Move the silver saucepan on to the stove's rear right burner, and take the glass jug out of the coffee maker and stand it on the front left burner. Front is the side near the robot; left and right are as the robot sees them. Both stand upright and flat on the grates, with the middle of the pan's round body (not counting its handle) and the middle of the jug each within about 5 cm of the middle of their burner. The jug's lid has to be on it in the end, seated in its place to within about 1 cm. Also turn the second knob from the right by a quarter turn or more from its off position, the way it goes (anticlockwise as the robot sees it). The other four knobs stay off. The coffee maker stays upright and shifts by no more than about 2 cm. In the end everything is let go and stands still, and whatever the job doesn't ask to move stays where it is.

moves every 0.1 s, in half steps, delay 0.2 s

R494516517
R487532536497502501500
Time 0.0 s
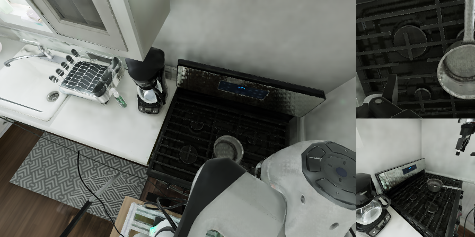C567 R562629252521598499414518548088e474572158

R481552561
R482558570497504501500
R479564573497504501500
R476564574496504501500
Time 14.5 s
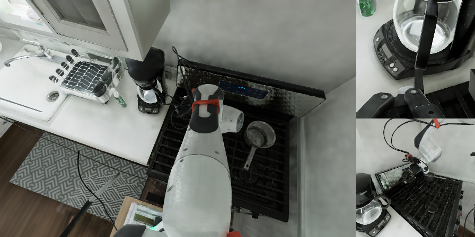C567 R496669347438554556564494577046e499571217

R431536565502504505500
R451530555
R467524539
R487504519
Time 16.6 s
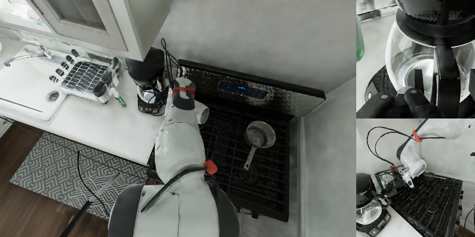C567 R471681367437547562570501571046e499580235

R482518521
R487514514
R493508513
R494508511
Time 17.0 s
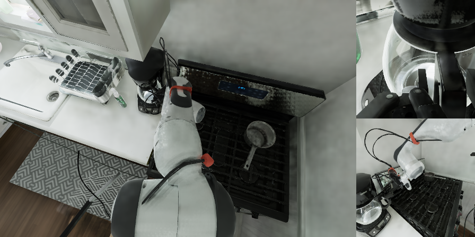C567 R468684370438547563572501570039e499582238

R492510512
R491510514
R492508512
R492508510
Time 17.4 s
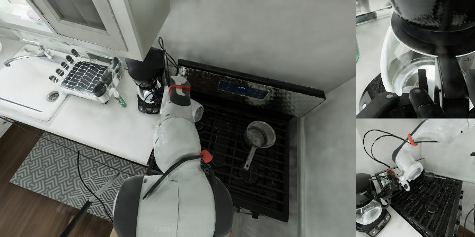C567 R467685372438547563572501570039e499583240

R496506505501502498461
R501504504501502498461
R499504502500502500464
R500504500498500499474
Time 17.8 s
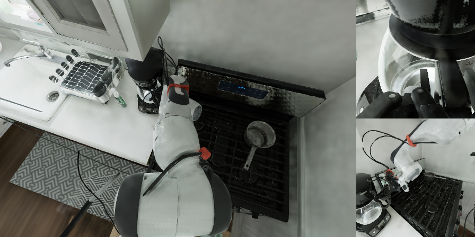C567 R466685373439547563572501569027e499584241

R500504500498500499479
R500504500498500499479
R500504500500500500479
hold
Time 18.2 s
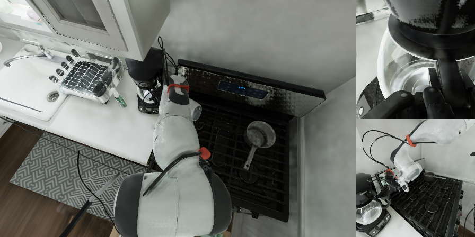C567 R466685373439547563572501569021e499584241

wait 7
R498498499
R498492499
R499492497
R499494496
R495494473
R490494450
R492494427
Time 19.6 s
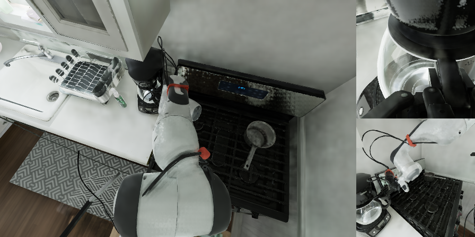C567 R465685373439547563572501569021e498584240

R495494424
R511492426
R519492434
R516490459
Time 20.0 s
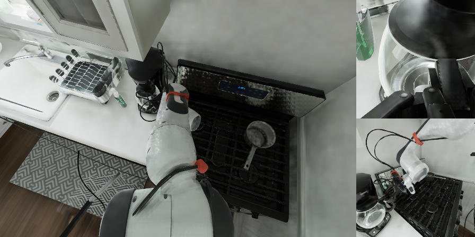C567 R464686360439548563572501569021e497578233

R517490474
R522490480
R526490475
R522488478
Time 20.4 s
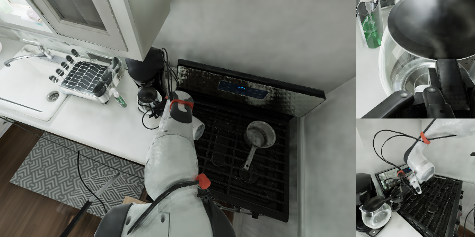C567 R468686351439548563572501569021e496575227

R511488487
R510488491
R512488491
R514490490
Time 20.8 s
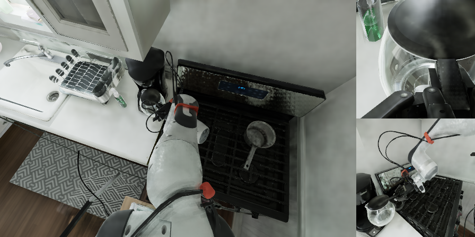C567 R472686348439548563572501569021e497573225

R514490490
R513488492
R509488493
R504488495
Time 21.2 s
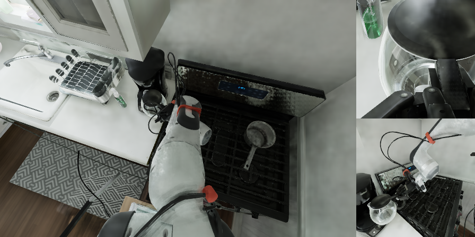C567 R474686346439548563572501569021e497573224

R501490498
R500490500
R500490500
R500490500
R501494498
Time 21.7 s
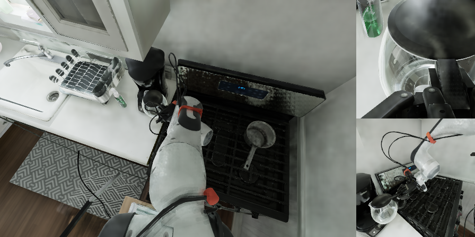C567 R475685346439547563572501569021e497573223

hold
hold
hold
hold
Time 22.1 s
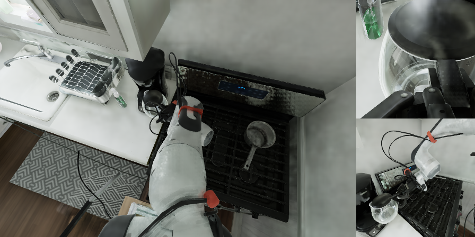C567 R475685346439547563572501569021e497572221

R512498483
R525496464
R538496446
R542496441
R530496457
R530496457
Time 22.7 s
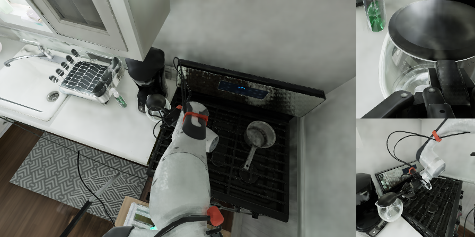C567 R482684336439547563572501569021e496570217

R534496452
R538498446
R539498444
R536498445
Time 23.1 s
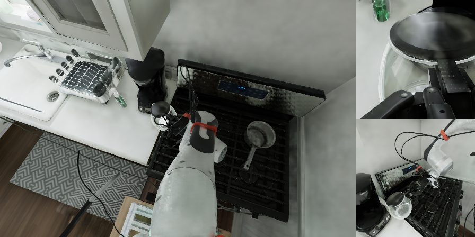C567 R488683328439547563572501569021e496568211

R537498447
R540498446
R538498446
R537498447
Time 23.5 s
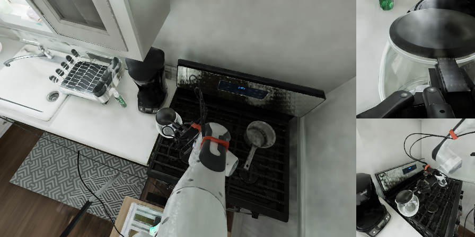C567 R496683317439547563572501569021e494566204

R538498446
R538498446
R537498447
R537498447
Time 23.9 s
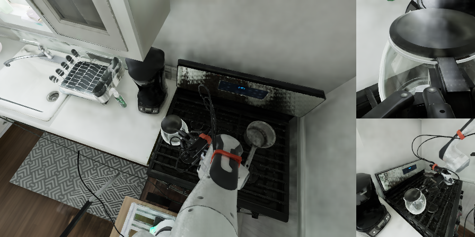C567 R505683304439547563572501569021e494565198

R536498447
R538498446
R538498446500498500490
R538498446
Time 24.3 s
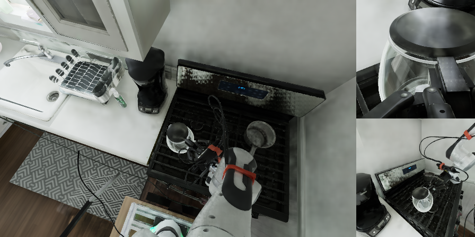C567 R513683293439547563572501569021e494565194

R537498449
R532498456
R523500466
R521500471
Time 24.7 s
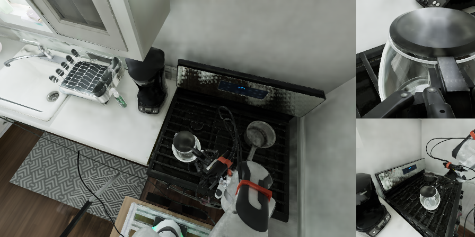C567 R521683282438547563572502570021e494565192

R515500480
R510508489
R506516494
R506522494
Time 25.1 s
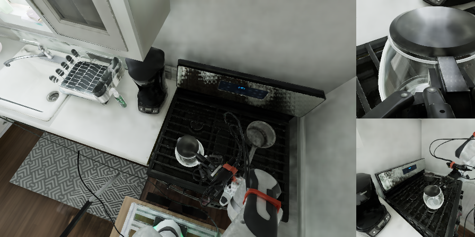C567 R524683278438547563572501570021e495565191

R506520496
R504516499
R504516501
R504518501
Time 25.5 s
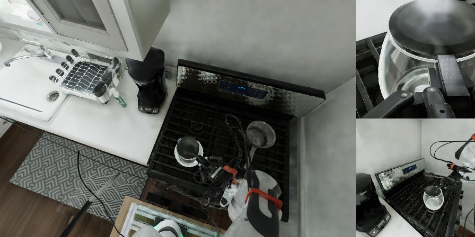C567 R524686277438547563571502570021e497565193

R503518503
R505510504501500498524
R503510503501500498524
R503510503501500498524
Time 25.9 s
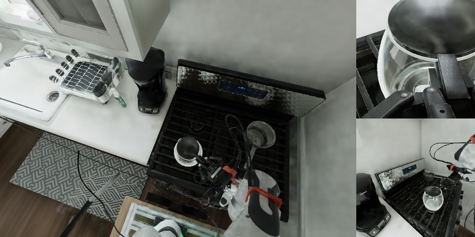C567 R524688277438547563571502570021e499566194

R501506503501500498515
R503504503501500498507
R503504503
hold
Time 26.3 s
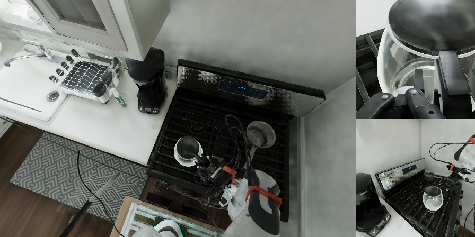C567 R524689277438547563571501570045e499566195

hold
hold
hold
hold
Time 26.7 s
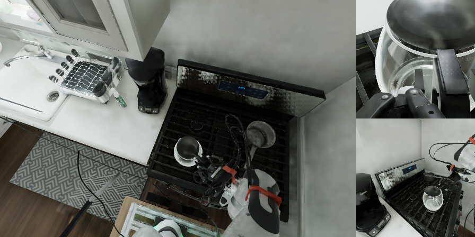C567 R524689277438547563571501570045e499566194

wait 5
R505476493
R510452489
R500432494490500492500
R489434502481500483500
R458464528468498470500
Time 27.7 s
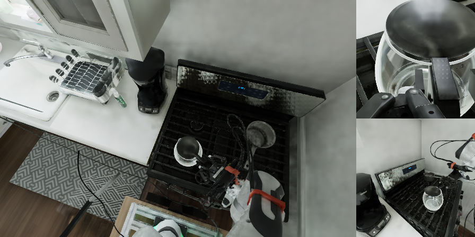C567 R526683276439548563572500570045e495565191

R445494542460500463500
R440510551457500460500
R444504550457500460500
R449500548459500460506
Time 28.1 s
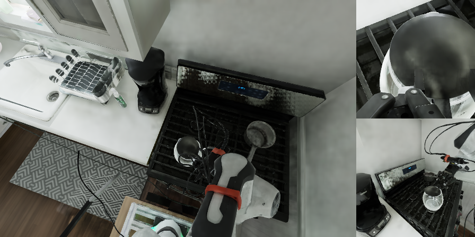C567 R518677283452573548571500571045e477566180

R451502549459502458506
R454502547459502460506
R456500548459500460500
R468510542465500467500
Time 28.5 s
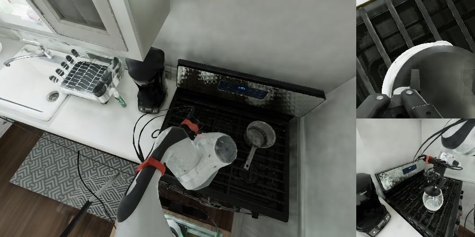C567 R504677295481596519570500571051e470567184

R475522534471502473500
R491540514484502484500
R500544506494502494500
R513536492
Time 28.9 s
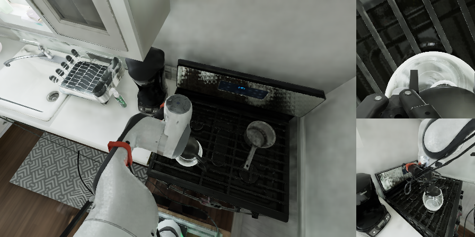C567 R497680302498600501570501571053e472566193

R514526490
R515510488
R518504485
R520500484
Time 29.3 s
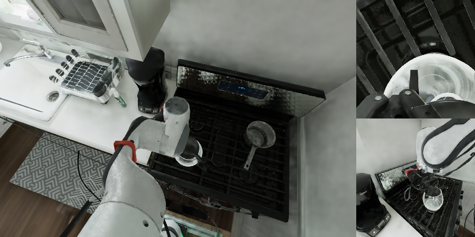C567 R498686301499600499571501571053e475566197

R517498483
R508500488
R505500493
R501500496
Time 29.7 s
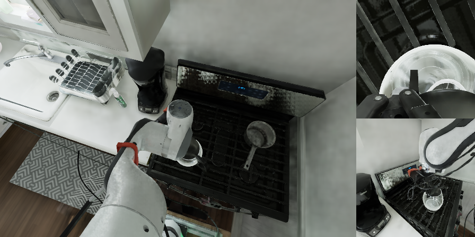C567 R501686299499600499571501571053e474566196

R503500497
R503500497
R503500497
hold
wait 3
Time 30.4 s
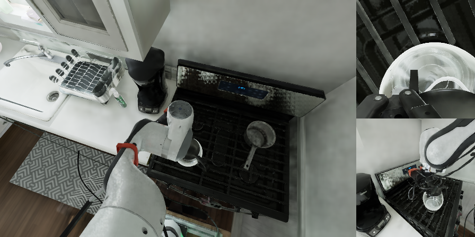C567 R502686298500600499571501571053e474566196

hold
R494498504
R488496511
R487480512
R492468512
R514448496500506500500
R531436483502512501500
R566458464503520503492
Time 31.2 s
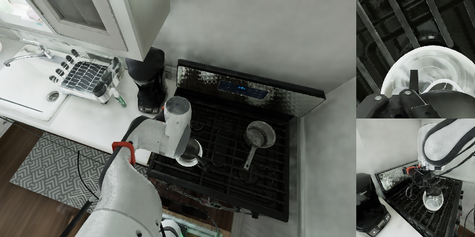C567 R501681299500600499572500569053e472566194

R587492450505528504492
R603516441505530504489
R598510445506528502494
R589506444506530502489
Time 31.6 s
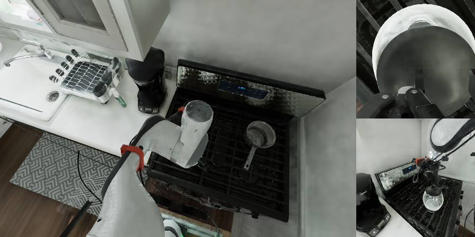C567 R516676291499600501583500556044e468567189

R591514439508532503494
R587524433508532503490
R581526431508530503494
R576530429510530501488
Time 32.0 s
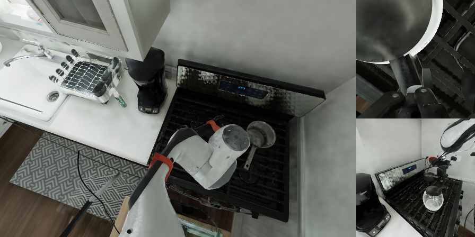C567 R536679277498600505594500535032e467567188

R574536426511532500493
R568540420511530500489
R565538417513528500495
R556534412515526501492
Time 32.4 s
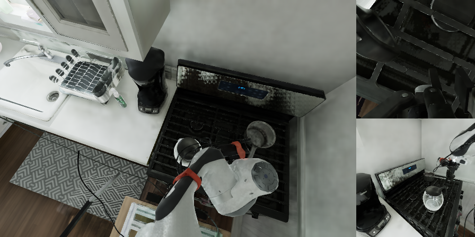C567 R552686261499599511599500511020e469567188

R549536407513522500500
R538532403513518498493
R533530399513516498500
R524528394516514497494
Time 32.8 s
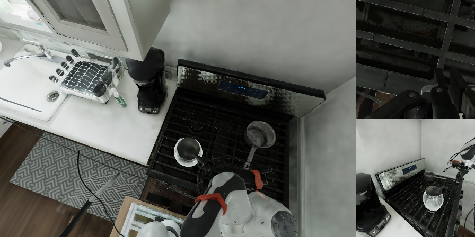C567 R564693241502598520600500492010e471566187

R522524393516512497500
R522528393514512496495
R527534397513512498500
R540560427509512499500
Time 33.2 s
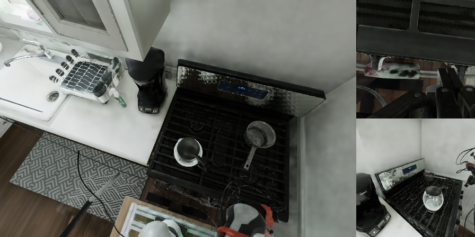C567 R569699218506595530598500481004e474566184

R556580454504510499500
R561588494498506499500
R559584508496504501500
R544558513
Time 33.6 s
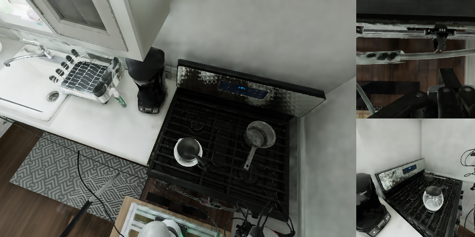C567 R577712204509594534596501473001e492565185

R532542505498504499499
R517516500
R506506500
hold
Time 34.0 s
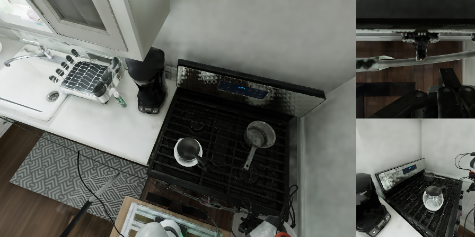C567 R585724206509594533595501470001e513569194

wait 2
R510524508
R516548516501498498499
R519568519
R517566519
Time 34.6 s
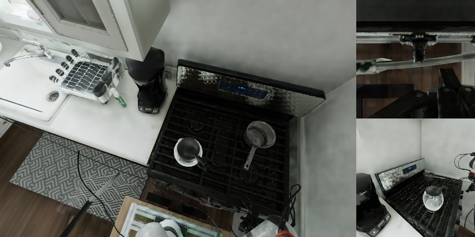C567 R585726207509594533596501470001e516570196

R504544518
R495530515
R485512507
R483504507
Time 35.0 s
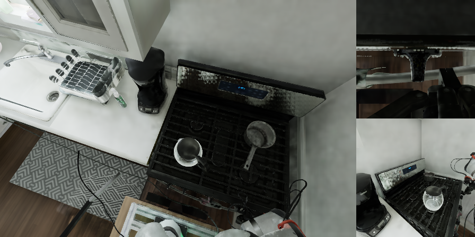C567 R586738211509594533596501471001e528577204

R476500507
R471502509
R466506512
R464512511
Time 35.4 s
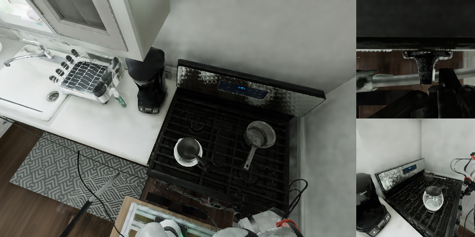C567 R584738212511594533596499471001e528577205

R467514510
R476512507
R488508504
R492512504
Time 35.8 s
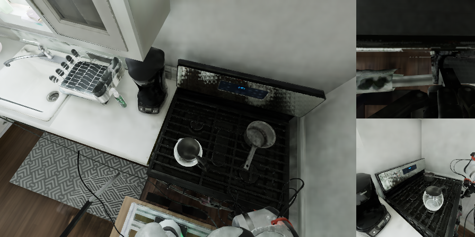C567 R577740214510594533596500471001e527577205

R495516502
R497516503
R502518501
R506516500
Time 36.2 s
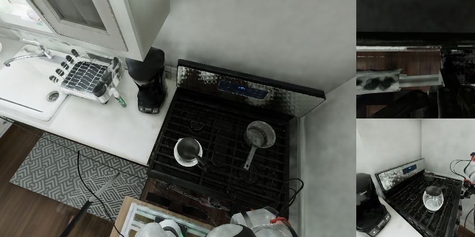C567 R575742215509594533596501471001e528577206

R508514501
R511508500
R511502500
R510500501
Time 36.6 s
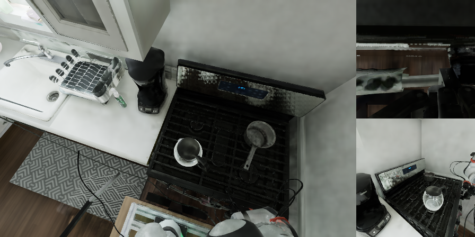C567 R575744215509594533596501471001e530579208

R510500501
R510500501
R510500501
R510500501
R510500501
R510500501
R510500501
R510500501
R510500501
R510500501
R509474493
R506450483
R504416472500502500525
R493404466499500502525
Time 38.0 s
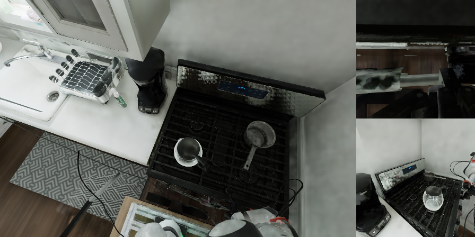C567 R576742214510594532596500471001e527577206

R501404466499498502540
R507410468499500502540
R504438476501500503540
R500456483501500503540
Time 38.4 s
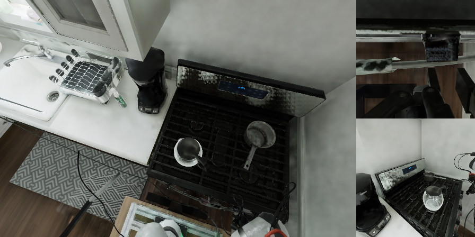C567 R578722207511594532596499471027e508568193

R497484490499500502540
R495496496497500501540
R493504502499500502531
R496502501499500502522
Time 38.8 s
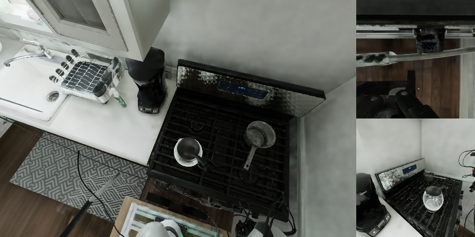C567 R579714204511594533596499471062e498565187

R498502499499500502513
hold
hold
hold
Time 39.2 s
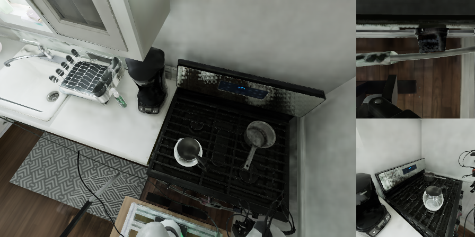C567 R579714204510594532596500470088e498565187

hold
hold
hold
hold
hold
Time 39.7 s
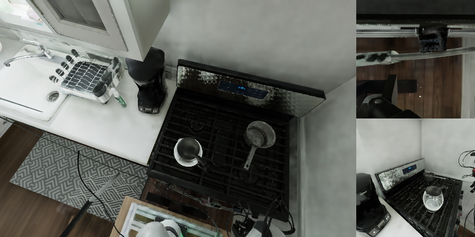C567 R579714204510594532596500470088e498565187

hold
hold
hold
hold
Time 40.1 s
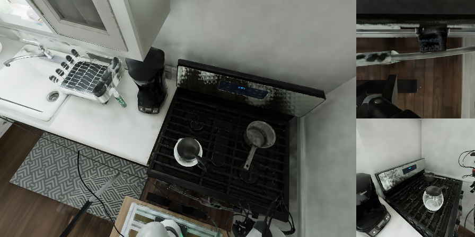C567 R579714204510594532596500470088e498565187

hold
hold
hold
hold
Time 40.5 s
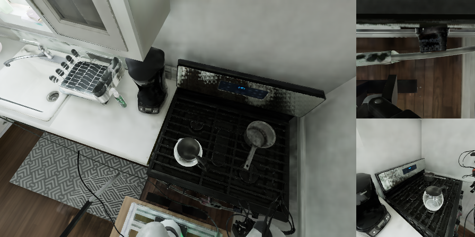C567 R579714204510594532596500470088e498565187

done
